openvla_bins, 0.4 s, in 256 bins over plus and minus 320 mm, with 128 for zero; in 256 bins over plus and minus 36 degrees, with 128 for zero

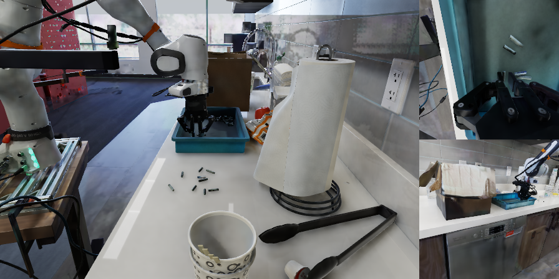R -47 -2 934, 0 92 39, 100 2 -6, 17. Camera 380, 0 -92 -39

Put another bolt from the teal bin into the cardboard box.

128 127 128 128 127 128 0
